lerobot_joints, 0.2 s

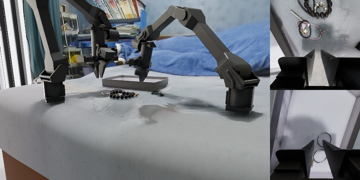R joints -20 135 112 -49 0 -48, 380 56 29, 22 21 -95, 97 1 22, 24. L joints 20 79 51 -63 0 90, 188 210 78, 0 1 -100, -88 48 1, 16. Camera -605 -127 172, 96 21 -19, 22 -98 -1
{"right_j1.pos": -19.6, "right_j2.pos": 135.3, "right_j3.pos": 111.9, "right_j4.pos": -49.1, "right_j5.pos": 0.2, "right_j6.pos": -47.9, "right_grip.pos": 28, "left_j1.pos": 20.0, "left_j2.pos": 79.0, "left_j3.pos": 51.2, "left_j4.pos": -62.7, "left_j5.pos": -0.3, "left_j6.pos": 90.1, "left_grip.pos": 19}

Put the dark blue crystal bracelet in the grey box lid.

{"right_j1.pos": -19.2, "right_j2.pos": 132.1, "right_j3.pos": 111.8, "right_j4.pos": -52.9, "right_j5.pos": 0.4, "right_j6.pos": -45.3, "right_grip.pos": 26, "left_j1.pos": 20.0, "left_j2.pos": 79.0, "left_j3.pos": 51.2, "left_j4.pos": -62.7, "left_j5.pos": -0.3, "left_j6.pos": 90.1, "left_grip.pos": 21}
